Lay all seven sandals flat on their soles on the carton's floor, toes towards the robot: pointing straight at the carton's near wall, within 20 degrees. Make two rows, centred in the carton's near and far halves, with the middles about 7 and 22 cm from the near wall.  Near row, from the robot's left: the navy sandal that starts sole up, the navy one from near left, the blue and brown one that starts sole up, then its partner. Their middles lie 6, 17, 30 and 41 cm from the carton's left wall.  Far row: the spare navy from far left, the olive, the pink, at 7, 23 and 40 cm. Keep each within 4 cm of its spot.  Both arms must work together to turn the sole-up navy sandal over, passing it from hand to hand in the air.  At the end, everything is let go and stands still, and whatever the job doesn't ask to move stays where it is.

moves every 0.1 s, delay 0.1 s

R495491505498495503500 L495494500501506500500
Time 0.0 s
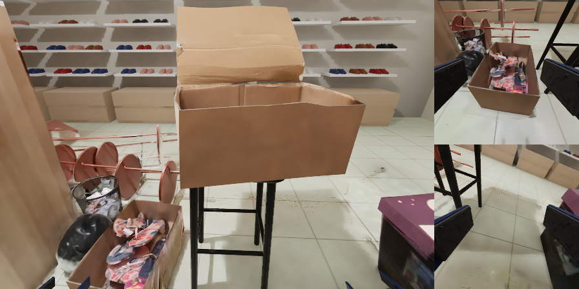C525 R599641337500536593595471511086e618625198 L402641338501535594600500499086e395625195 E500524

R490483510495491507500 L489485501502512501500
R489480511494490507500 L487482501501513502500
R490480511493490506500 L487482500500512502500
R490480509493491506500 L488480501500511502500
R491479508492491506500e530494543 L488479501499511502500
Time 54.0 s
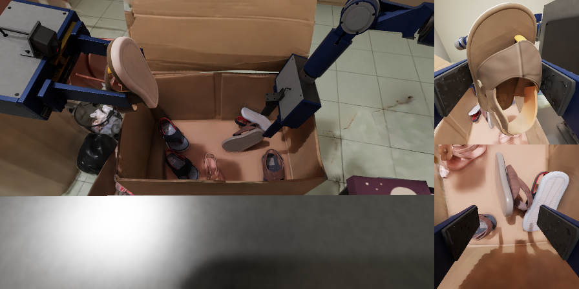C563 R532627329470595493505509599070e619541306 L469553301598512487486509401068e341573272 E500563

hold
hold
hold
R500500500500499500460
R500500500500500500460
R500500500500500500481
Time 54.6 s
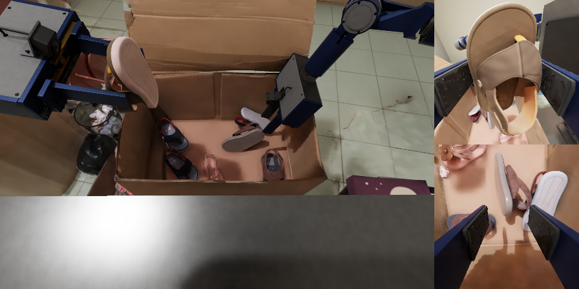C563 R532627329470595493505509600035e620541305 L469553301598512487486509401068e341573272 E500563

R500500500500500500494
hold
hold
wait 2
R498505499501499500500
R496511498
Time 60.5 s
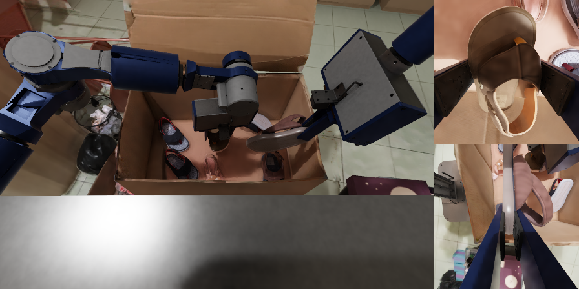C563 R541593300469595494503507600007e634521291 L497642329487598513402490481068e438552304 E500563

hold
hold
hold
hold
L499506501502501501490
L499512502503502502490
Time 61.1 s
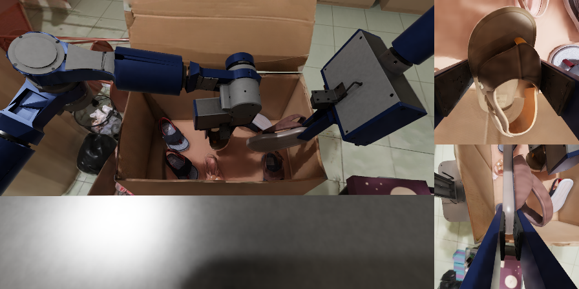C563 R541593300469595494503507600007e634521291 L496642330486598515402489482068e439552304 E500563

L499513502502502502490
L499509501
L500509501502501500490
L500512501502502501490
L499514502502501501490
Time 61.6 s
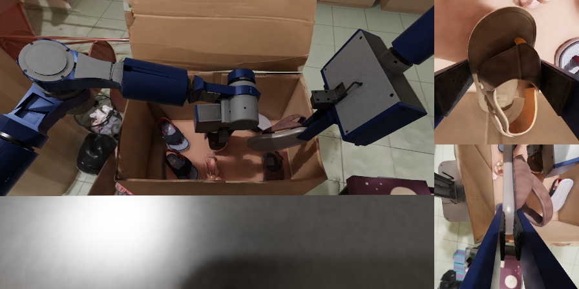C563 R541593300469595494503507600007e634521291 L496648331484597519402487484068e440554303 E500563

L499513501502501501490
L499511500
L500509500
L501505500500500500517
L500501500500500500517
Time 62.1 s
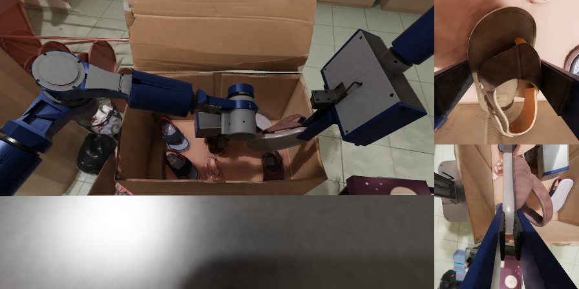C563 R541593300469595494503507600007e634521291 L496654331483596521402486485074e441557302 E500563

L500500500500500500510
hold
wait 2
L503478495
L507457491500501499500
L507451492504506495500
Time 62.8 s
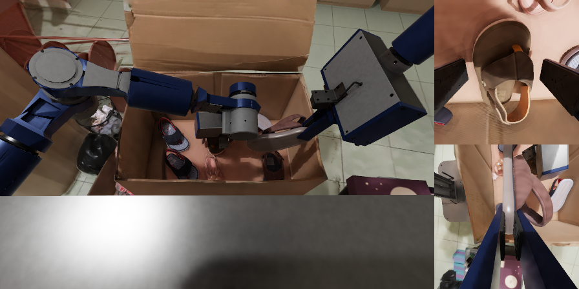C563 R541593300469595494503507600007e634521291 L497646329484597521402487486085e439553303 E500563

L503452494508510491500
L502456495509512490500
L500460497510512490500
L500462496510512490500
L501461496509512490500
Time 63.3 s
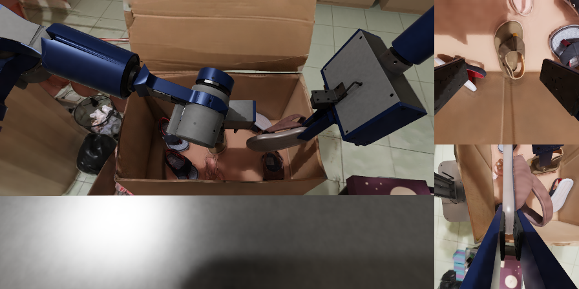C563 R541593300469595494503507600007e634521291 L498623325507593537400505507085e424539308 E500563

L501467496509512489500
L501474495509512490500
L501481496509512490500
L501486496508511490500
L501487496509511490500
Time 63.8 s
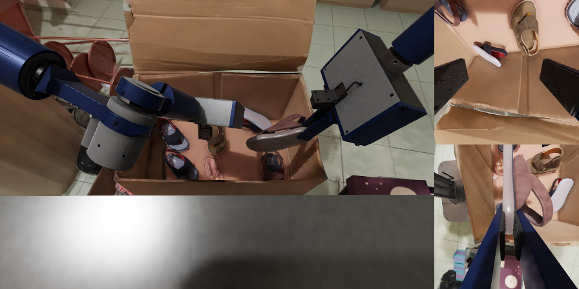C563 R541593300469595494503507600007e634521291 L500609322534581547407521531085e406536309 E500563

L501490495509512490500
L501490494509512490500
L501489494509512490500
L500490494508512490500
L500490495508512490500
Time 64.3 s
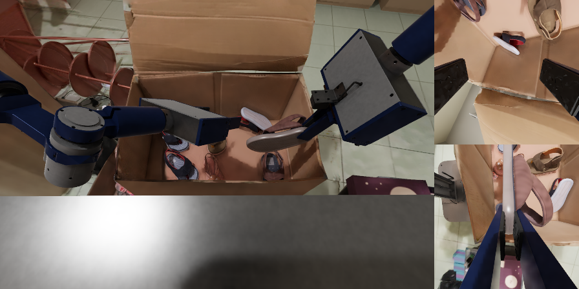C563 R541593300469595494503507600007e634521291 L501603319560564549423530556085e388547308 E500563

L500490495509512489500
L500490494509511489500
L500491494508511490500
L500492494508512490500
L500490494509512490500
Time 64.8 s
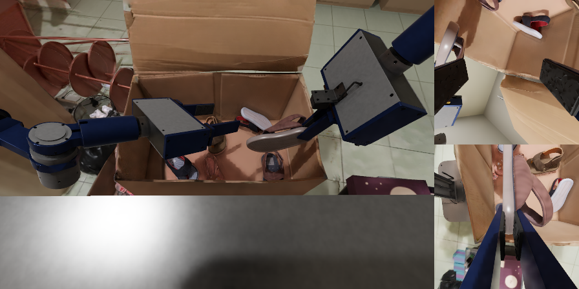C563 R541593300469595494503507600007e634521291 L501597315581542540445532577085e369564299 E500563

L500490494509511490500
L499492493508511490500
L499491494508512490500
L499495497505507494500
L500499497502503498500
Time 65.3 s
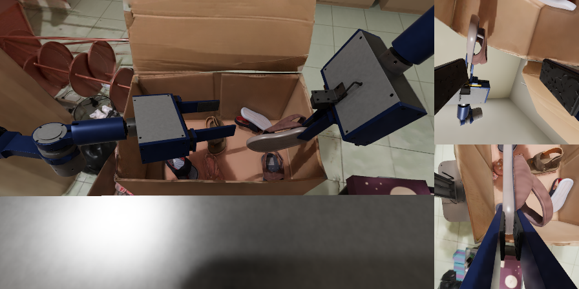C563 R541593300469595494503507600007e634521291 L501594312593523528466528590085e357577288 E500563

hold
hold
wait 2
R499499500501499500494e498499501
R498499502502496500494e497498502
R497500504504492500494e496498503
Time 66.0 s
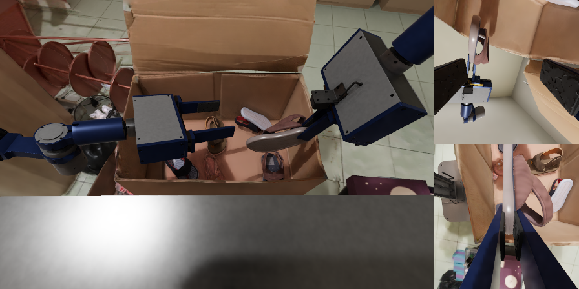C563 R540593301469595494500506600007e634520291 L502593312594521527468527591085e356579286 E500563

R496500505506489499494e494498504
R494500506508485499494e492497505
R492499508510482499494e492497505
R492499509511480499494e491497505
R491498510512478499494e490496505
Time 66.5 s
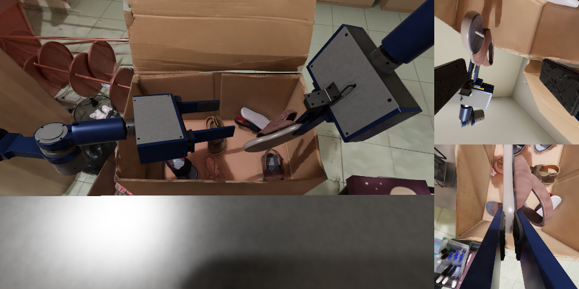C563 R538593304472596501470490595007e630519294 L502593312594521527468527591085e356579286 E500563

R489498511513476498494e488496506
R488498510513474497494e486496506
R487497510513473497494e486495506
R486496511514473497494e486495506
R485496511514473496494e486496506
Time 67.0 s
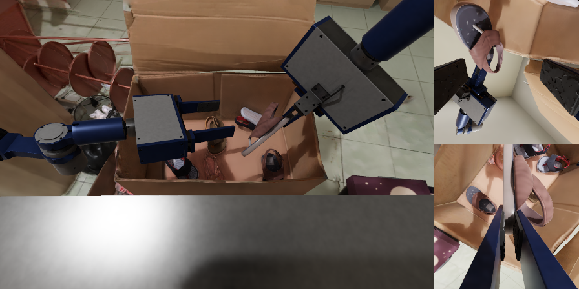C563 R531592310473596511428472564007e623517296 L502593312594521527468527591085e356579286 E500563

R485496510514473496494e485496505
R485496509514473495494e486496505
R485495509514474495494e486496505
R485495508513476495494e487496504
R486495507511478495494e487496503
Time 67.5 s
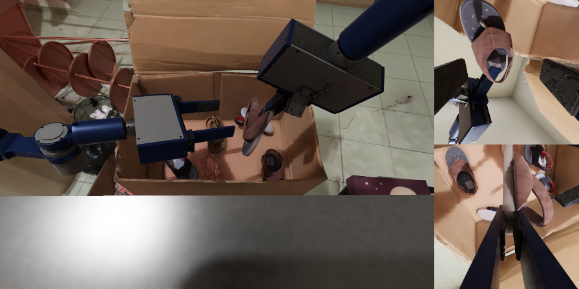C563 R523590315473593523406470513007e616515299 L502593312594521527468527591085e356579286 E500563

R487495506510480495494e489497503
R488496505510482496494e490498503
R490496504508484496494e492498502
R492496503507488497494e493498501
R494497502505492498494e495498501
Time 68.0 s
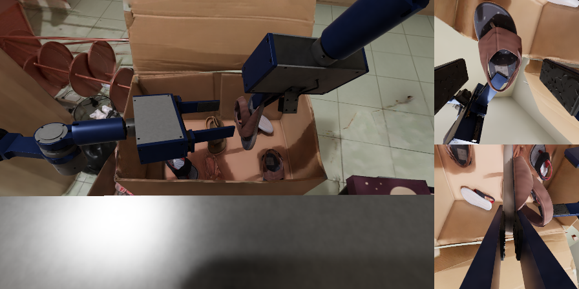C563 R517588318471591530405478478007e611514300 L502593312594521527468527591085e356579286 E500563

R496499501503495498494e496499501
Re498499500
hold
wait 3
L505501501499499498500
L510502502497497497500
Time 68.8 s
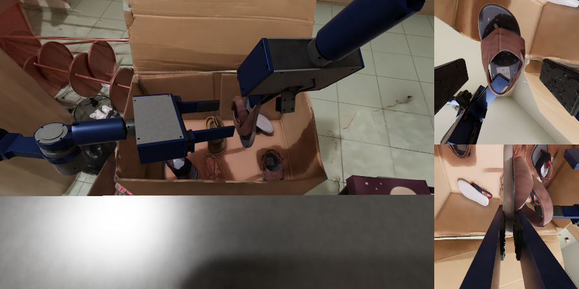C563 R516587318471591531406480472007e609514300 L502593312594520528468528591085e357580286 E500563

L511502500497497497500
L510501500498498498500
L508502501497498498500
L507501502
L507501501
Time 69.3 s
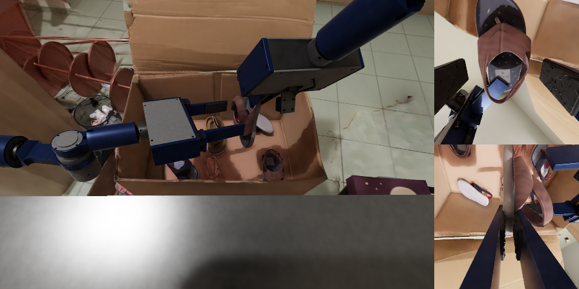C563 R516587318471591531406480472007e609514300 L507594313594518531465533588085e362586287 E500563

L506501502
L506501502
L506501501
L504500501
L504501501
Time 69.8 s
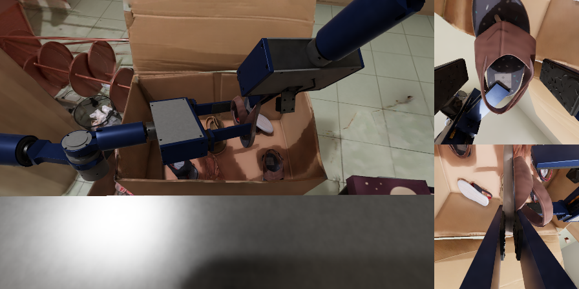C563 R516587318471591531406480472007e609514300 L510595313594518531465533588085e365587288 E500563

L504501502
L504500501
L503500501
L503501501
L504501501
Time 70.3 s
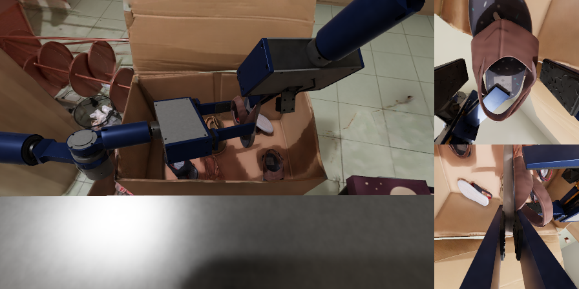C563 R516587318471591531406480472007e609514300 L512595314594518531465533588085e367588289 E500563

L504500501
L504500501
L504501502
L504501501
L502500500500500500460
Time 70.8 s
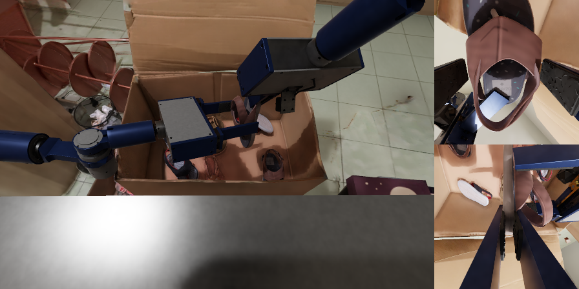C563 R516587318471591531406480472007e609514300 L514596315594518531465533588085e369588290 E500563

L501500500500500500460
L500500500500500500460
L500500500500500500460
L500500500500500500460
hold
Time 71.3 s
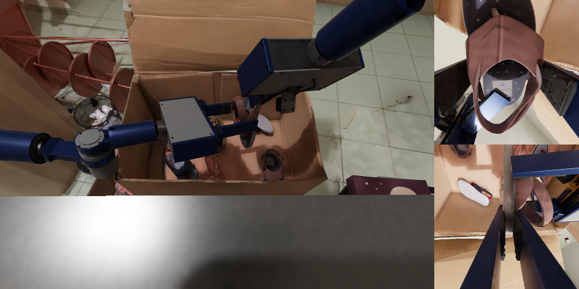C563 R516587318472591531406480472007e609514300 L514596315593518531465533588069e369588290 E500563

hold
hold
hold
R500499500500500500514
R500499500500500500512
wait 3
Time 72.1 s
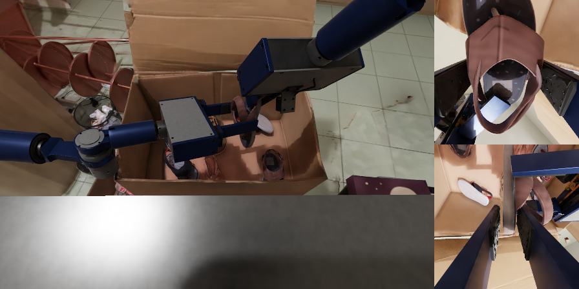C563 R516587318471591531406480472019e613513299 L514596315593518531465533588069e369588290 E500563

hold
R510481495500500501500
R521461489500499502500
R532461493500499504540
R540467498500499506540
R543469500500499507540
R542470500501498507527
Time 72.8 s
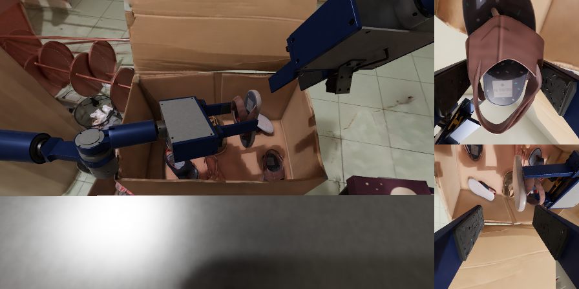C563 R533569315463588530409472469076e630513288 L514596315594518531465533588069e369588290 E500563

R543470500501499507510
R543470500500499507500
R525483501500500504500
R505496500
R500500500
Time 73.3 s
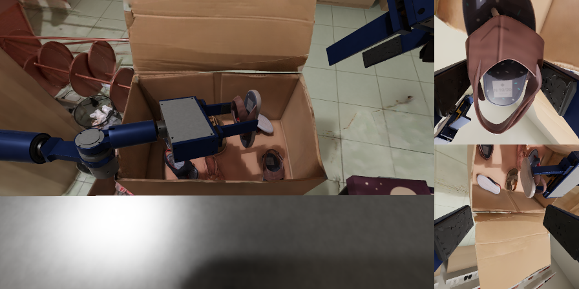C563 R549558315456584530412465467086e648518276 L515596315594518530465533588069e370588291 E500563

hold
hold
L500506500496497503490
L500512499493495507490
L500513499493495508490
L501513499492495507490
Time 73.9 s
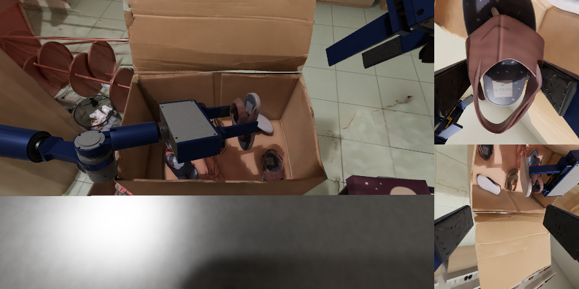C563 R549558315456584530412465467086e648518276 L514600315590528534457537582069e373583295 E500563

L501513498492495508490
L500513498493495508490
L500513499493495507490
L500514498492495508490
L500513498492495508490
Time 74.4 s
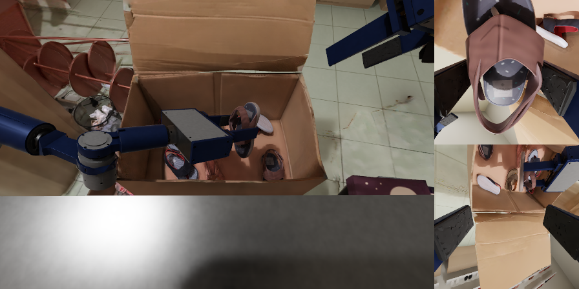C563 R549558315456584530412465467086e648518276 L514608314581546537443542571069e381575303 E500563

L501512498493495507490
L500514498493495508490
L500513497492495508490
L500513498492495507490
L500514498492495508490
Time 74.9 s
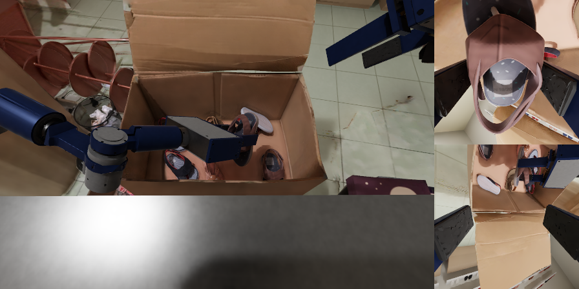C563 R549558315456584530412465467086e648518276 L514615313569562536431542559069e392566308 E500563

L501513498493495508490
L500513497492495507490
L500514497492495508490
L500514497492495508490
L500513497492495507490
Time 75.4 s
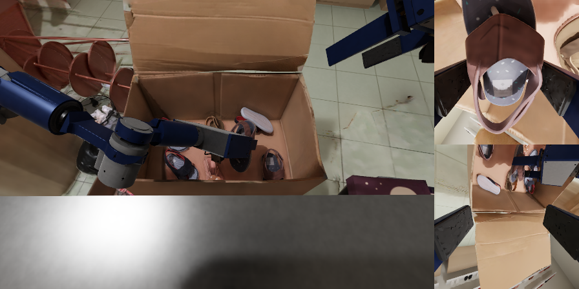C563 R549558315456584530412465467086e648518276 L514623312555577532420539545069e403559310 E500563

L500513498492495508490
L500513498493495508490
L501513497493495507490
L500513497492495507490
L500512497492495508490
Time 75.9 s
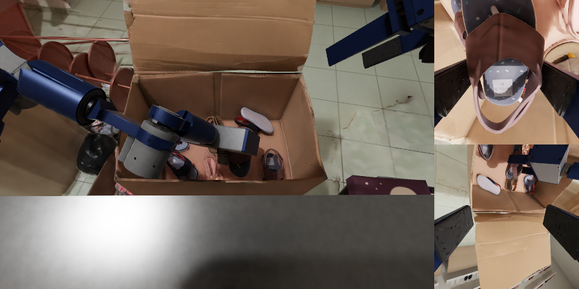C563 R549558315456584530412465467086e648518276 L514630311541588525411533531069e413554310 E500563

L500513497492495508490
L500514497492495508490
L500513498493495507490
L501512497493495507490
L500513497492495508490
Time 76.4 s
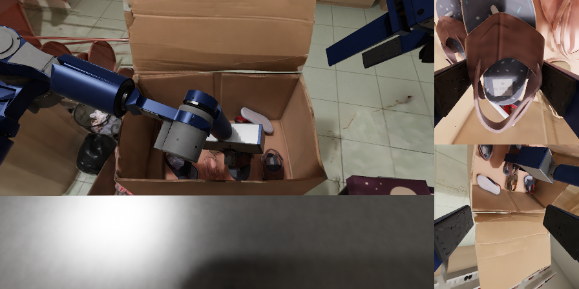C563 R549558315456584530412465467086e648518276 L514637310525596515404522518069e424554309 E500563

L500512496492495507490
L500512496494495505490
L500513495495497505490
L500513495495497505490
L500512496495497504490
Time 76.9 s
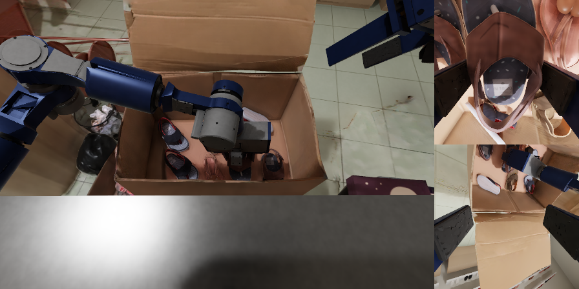C563 R549558315456584530412465467086e648518276 L514643309514599506401514507069e432556306 E500563

L500512494497499502490
L500512494
L500512494
L500510495
L500511498
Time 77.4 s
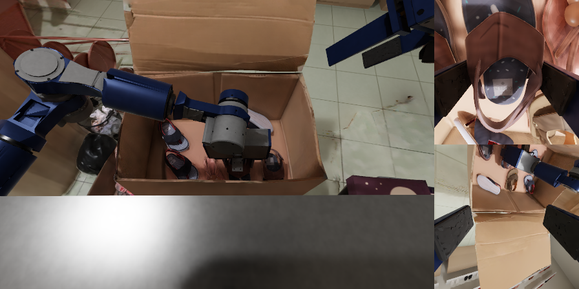C563 R549558315456584530412465467086e648518276 L514650306512599503401512506069e434559305 E500563

L500513500
L500509499
L500503499500500501517
L500500500500500501517
L500500500500500500510
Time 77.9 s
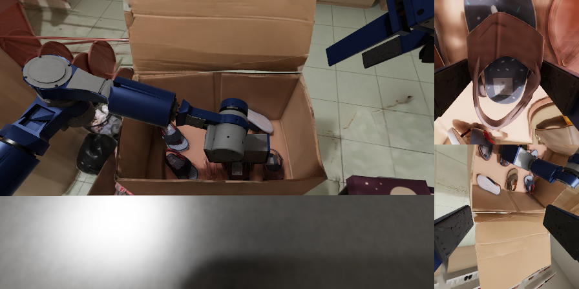C563 R549558315456584530412465467086e648518276 L514653305511599503401511506086e435561305 E500563

hold
hold
hold
L497478499
L495456498
L497449500501500500494
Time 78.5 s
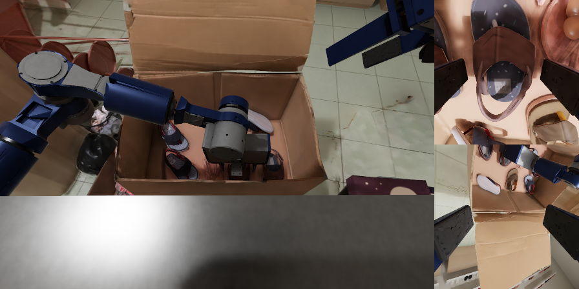C563 R549558315456584530412465467086e648518276 L513645304511599502401511506086e434558305 E500563

L498450501501500500494
L499472501
L500494501
hold
hold
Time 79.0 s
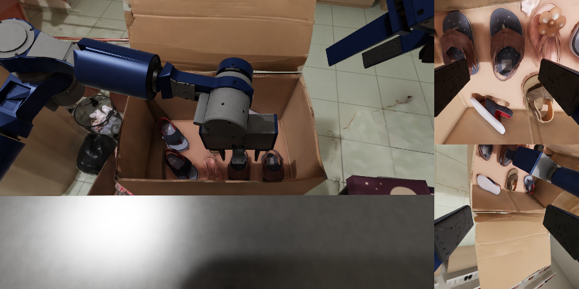C563 R549558315456584530412465467086e648518276 L513632305512599504401511506080e431549307 E500563

hold
L495501504500497500500e496500501
L480504516501490502500e487501504
L462508530503482505500e477501507
L446511538504476506500e468502509
L435513540504472506500e460503509
L428514538505470507500e457503507
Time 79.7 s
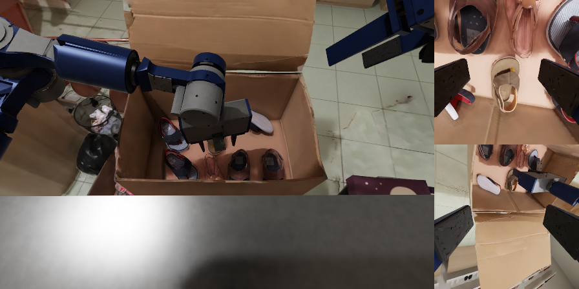C563 R549558315456584530412465467086e648518276 L490636320501599511405504470080e419550309 E500563

L428512533505471507500e459504504
L435510525504474505500e462504502
L449508516504480504500e470503500
L469505509503488502500e482502500
L489502503501496501500e493500500
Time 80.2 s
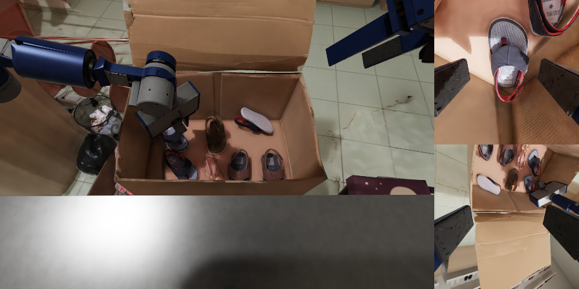C563 R549558315456584530412465467086e648518276 L460641332486598516425500434080e403552311 E500563

hold
hold
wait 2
L499506501
L497511502
L497513502
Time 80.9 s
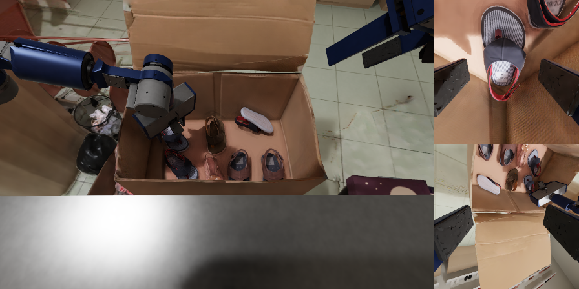C563 R549558315456584530412465467086e648518276 L459644332485598516425499434080e402553311 E500563

L498511501
L498511501
L498512502
L498513502
L499510502
